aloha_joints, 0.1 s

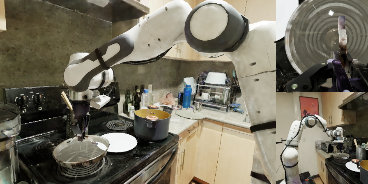R joints 7 21 1 -101 -2 122 -22, 641 79 126, 0 -2 -100, -49 87 -1, 15. Camera 86 464 441, 57 -80 -17, -81 -59 6
[0.114, 0.363, 0.015, -1.766, -0.030, 2.124, -0.384, 0.17]

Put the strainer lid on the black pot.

[0.114, 0.362, 0.021, -1.734, -0.014, 2.096, -0.387, 0.00]
